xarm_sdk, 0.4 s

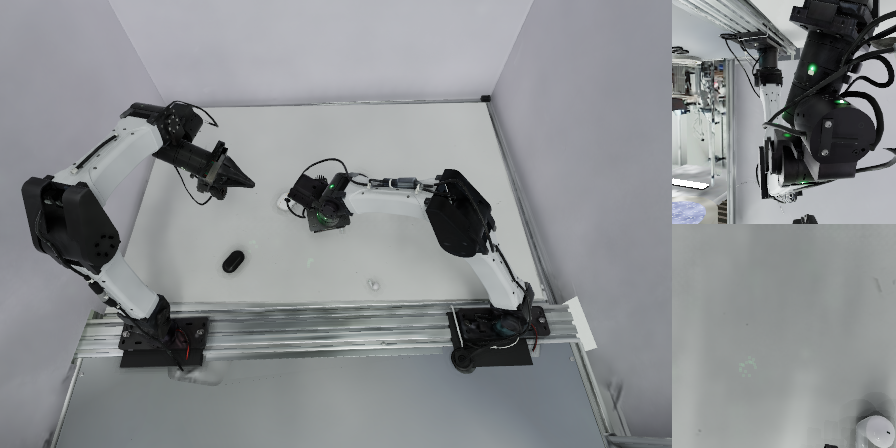R 279 15 49, 35 11 -93, 18 -98 -4, 36. L 257 173 262, -26 -88 -39, 96 -29 1, 0. Camera -197 -12 876, 49 0 -87, -3 -100 -2
right.set_servo_cartesian([279.5, 14.9, 49.4, -177.4, -21.2, 9.7])
right.set_gripper_position(328)
left.set_servo_cartesian([257.1, 173.2, 262.0, 177.9, 67.0, 71.0])
left.set_gripper_position(0)

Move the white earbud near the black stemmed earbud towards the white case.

right.set_servo_cartesian([274.5, -21.0, 63.9, -179.2, -17.2, 4.5])
right.set_gripper_position(285)
left.set_servo_cartesian([256.8, 173.3, 262.0, 177.9, 67.0, 71.0])
left.set_gripper_position(4)
